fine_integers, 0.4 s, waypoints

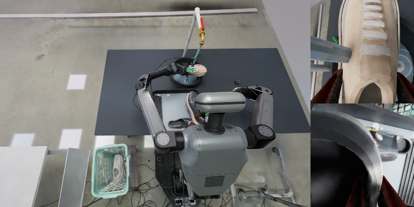R 214 -56 148, -20 46 -86, -8 87 49, 10. L 579 -18 203, 40 -61 -69, -84 5 -54, 54. Camera -67 288 1166, 36 -2 -93, -6 -100 0
21376,-5554,14792,1973,-28640,-7354,980,57921,-1759,20258,17386,-22317,12154,5424

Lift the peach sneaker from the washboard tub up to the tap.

21412,-5286,14549,2059,-28465,-7337,0,58056,-1788,20411,17262,-22431,12253,1503
